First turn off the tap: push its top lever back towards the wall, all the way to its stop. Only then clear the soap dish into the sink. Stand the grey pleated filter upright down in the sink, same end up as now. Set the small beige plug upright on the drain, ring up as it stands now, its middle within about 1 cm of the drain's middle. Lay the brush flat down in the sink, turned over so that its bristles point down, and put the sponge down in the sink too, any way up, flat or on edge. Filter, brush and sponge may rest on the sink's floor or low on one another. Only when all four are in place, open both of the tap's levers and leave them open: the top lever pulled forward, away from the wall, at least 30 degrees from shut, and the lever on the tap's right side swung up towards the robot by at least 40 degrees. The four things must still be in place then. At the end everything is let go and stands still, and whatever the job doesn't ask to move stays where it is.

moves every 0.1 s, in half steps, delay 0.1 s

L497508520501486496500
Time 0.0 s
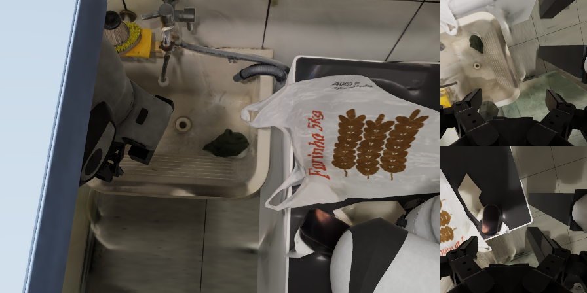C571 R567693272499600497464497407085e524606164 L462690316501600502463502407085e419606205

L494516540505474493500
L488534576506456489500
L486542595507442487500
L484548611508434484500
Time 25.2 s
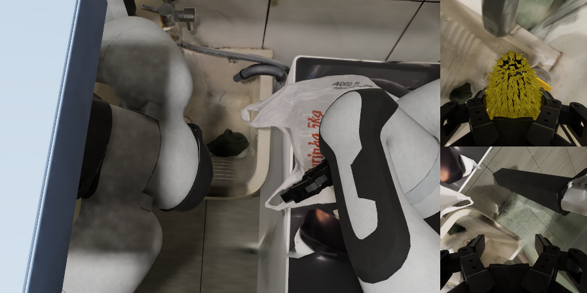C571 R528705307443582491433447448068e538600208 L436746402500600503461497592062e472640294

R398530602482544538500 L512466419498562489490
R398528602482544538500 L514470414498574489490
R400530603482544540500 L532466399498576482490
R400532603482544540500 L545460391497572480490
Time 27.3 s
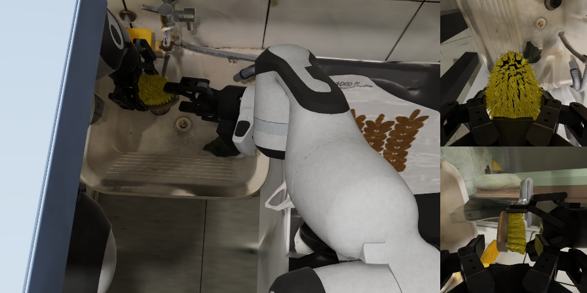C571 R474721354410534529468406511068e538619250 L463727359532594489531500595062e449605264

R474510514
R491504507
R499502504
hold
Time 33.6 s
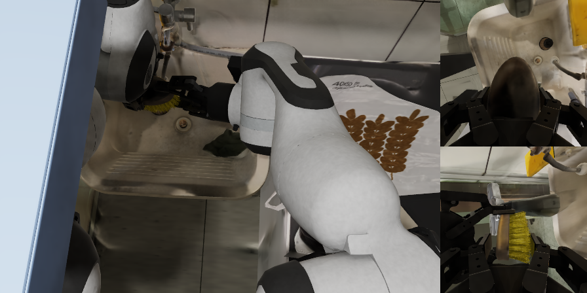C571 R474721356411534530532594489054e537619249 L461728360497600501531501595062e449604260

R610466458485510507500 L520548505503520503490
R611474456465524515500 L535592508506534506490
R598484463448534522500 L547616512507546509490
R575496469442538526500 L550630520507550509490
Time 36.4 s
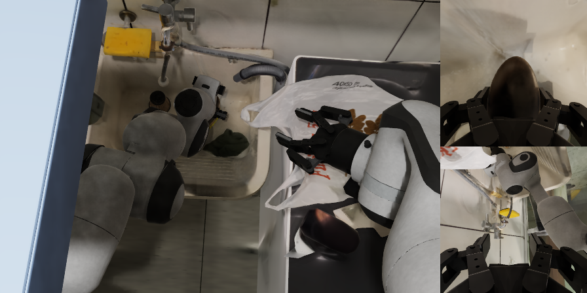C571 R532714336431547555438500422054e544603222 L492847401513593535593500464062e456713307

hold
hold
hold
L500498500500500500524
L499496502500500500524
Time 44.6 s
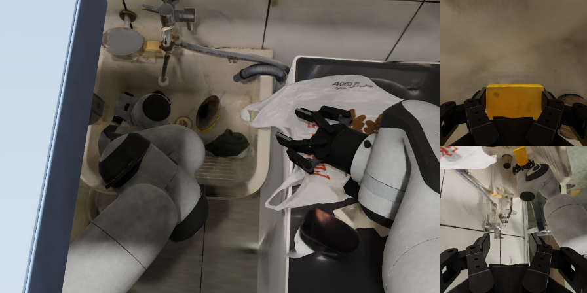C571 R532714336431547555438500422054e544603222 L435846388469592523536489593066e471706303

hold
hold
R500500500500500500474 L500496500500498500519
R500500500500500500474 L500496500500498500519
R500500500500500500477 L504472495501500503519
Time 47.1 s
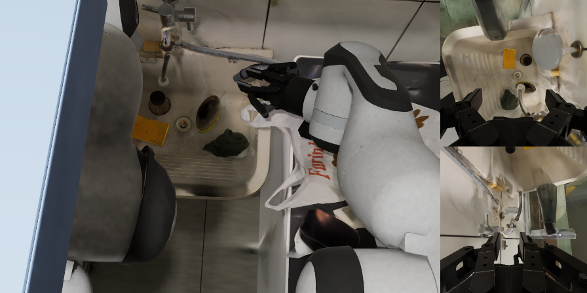C571 R509731374423542548447499415027e545627256 L449724391499600505523496597085e462617278

R436550620501490503500 L540452567501500496500
R440548615502492501500 L531476551503500497500
R440546610503492503500 L523494542
R450538595501492503500 L510534525
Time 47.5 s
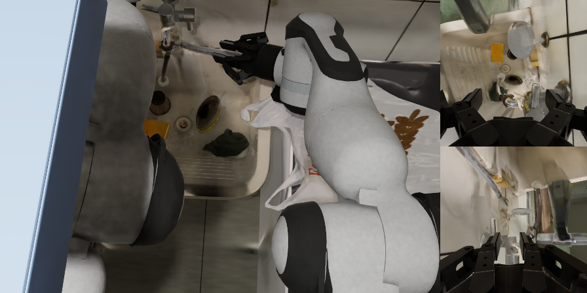C571 R498740394419539544452499412027e542647270 L456718401501600506524494597085e464621283

R459532581501492503500 L507556517
R474520555 L501556509
R480512539 L500538506
R490506516 L499512504
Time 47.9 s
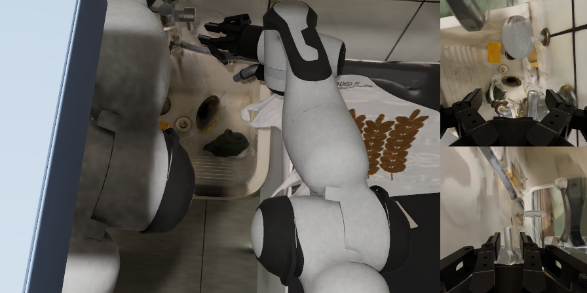C571 R489747409417537542455499411027e538669277 L457728404500600506523494597085e466626287

R497500508
hold
hold
hold
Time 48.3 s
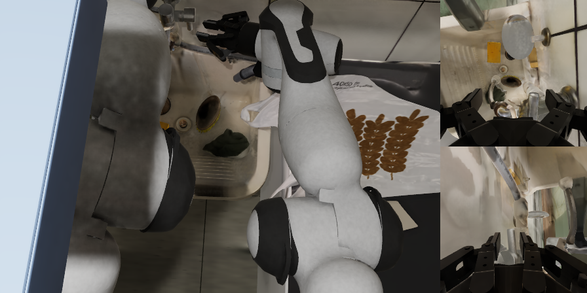C571 R489747410417537542455499411027e537672277 L457729404501600506523494597085e466627287

hold
hold
hold
hold
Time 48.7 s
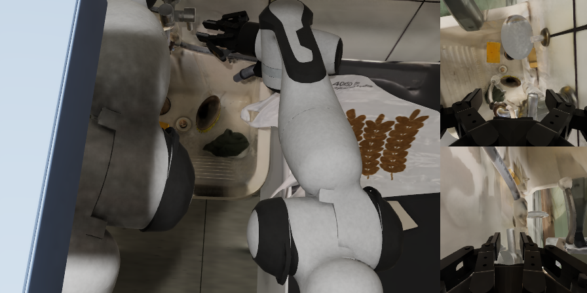C571 R489747410417538541455499411027e537672277 L457729404501600506523494597085e466627287

hold
R488504504
R473508510
R462514516
R463518521
R475512517
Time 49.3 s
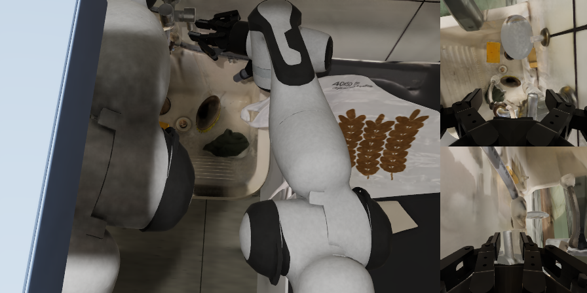C571 R483748411417538541456499410027e534676277 L457729404501600506523494597085e466627287

R485508514
R491502497 L499500485
R490500481 L499500468
R492496469 L497498454
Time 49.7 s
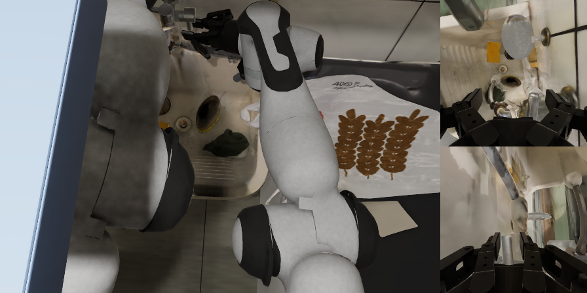C571 R480750412417538541456499410027e532681277 L457729403501600506523494597085e466626286

R492488468 L496498452
R494484470 L496498458
R494484475 L497500461
R495490483 L495500477
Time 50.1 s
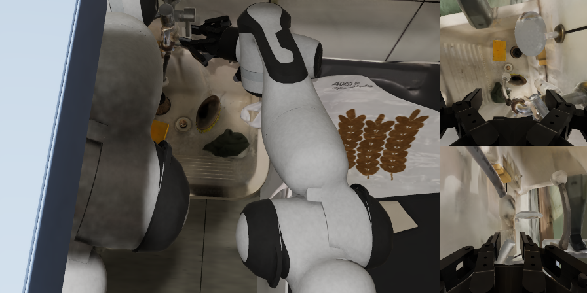C571 R479747406417538541455499411027e533669277 L457729394501600507524493597085e465620281

R494498492 L497500490
R496502499
hold
hold
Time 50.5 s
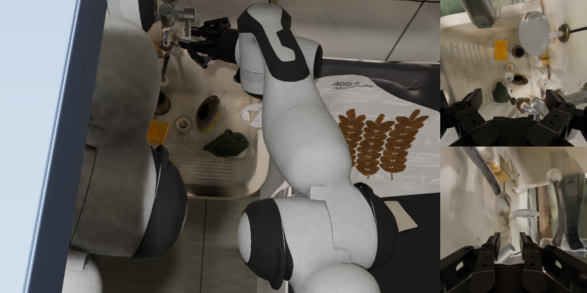C571 R478747405417538541455499410027e533666276 L457728393501600507523493597085e464619279

hold
hold
R517492493 L500478500
R534484487 L499458502
R565470466 L495436490
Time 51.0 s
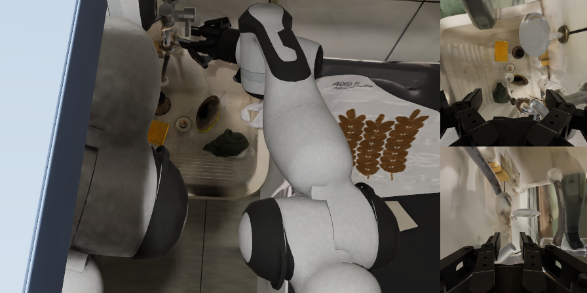C571 R481746405417538542455500411027e536663275 L457725393500600507523493597085e463617277

R579458450 L487432476
R578456436 L476442449
R568458433 L471452432
R552470442 L470466430
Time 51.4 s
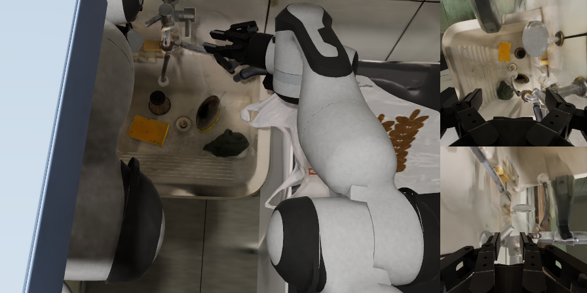C571 R497737395417538541455500411027e543649271 L452712385501600506523494597085e455610269

R545474452 L474468442
R530482468 L482478460
R521488476 L491484471
R509496486 L496494486
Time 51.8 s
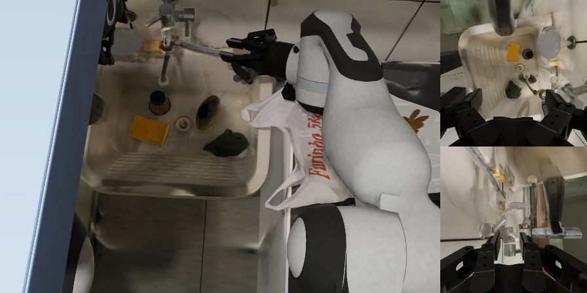C571 R504733388417538541455500411027e547640266 L448707376501600506523494597085e444603261

R505498491 L499500496
R504500495
R503500497
R503500497
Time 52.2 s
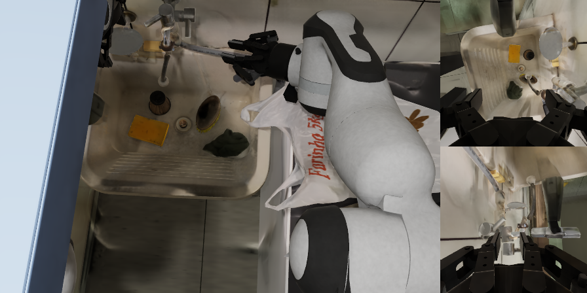C571 R504732387417538541455500411027e547640266 L448707375500600506523494597085e441603259

R503500497
R501500496
hold
hold
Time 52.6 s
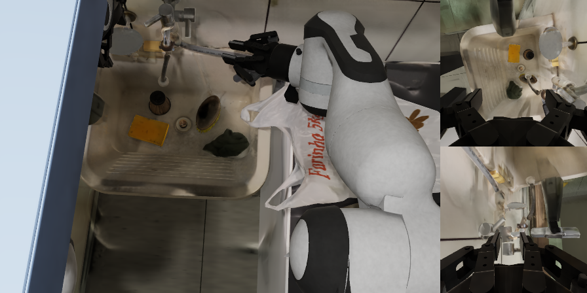C571 R504732387417538541455499411027e547639265 L448707376501600506523494597085e441603259

hold
hold
hold
hold
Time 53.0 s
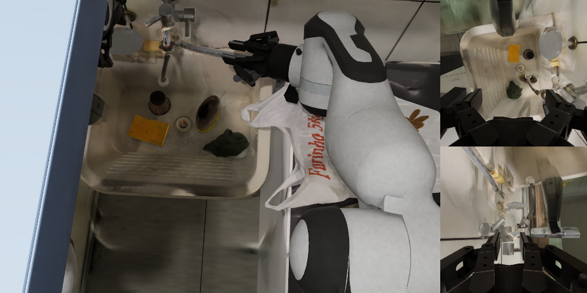C571 R504732387417538541455499411027e547639265 L448707376501600506523494597085e441603259

hold
hold
hold
hold
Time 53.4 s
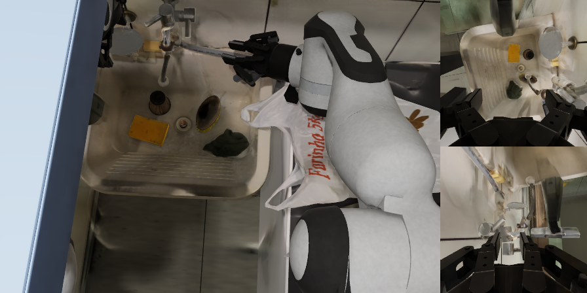C571 R504732387417538541455499411027e547639265 L448707376501600507523494597085e441603259

hold
hold
hold
hold
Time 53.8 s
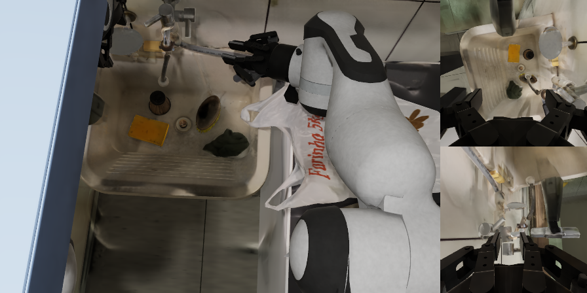C571 R504732387417538541455499411027e547639265 L448707376501600507523493597085e441603259

done
